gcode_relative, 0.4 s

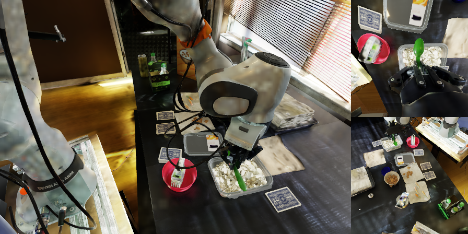R 461 -240 97, -3 1 -100, 92 -38 -3, 16. Camera 143 -413 572, 40 65 -65, 84 -54 -2

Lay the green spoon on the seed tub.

G91 G1 X-0.2 Y-0.2 Z0.5 A0.0 B-0.2 C-0.2 S0.0
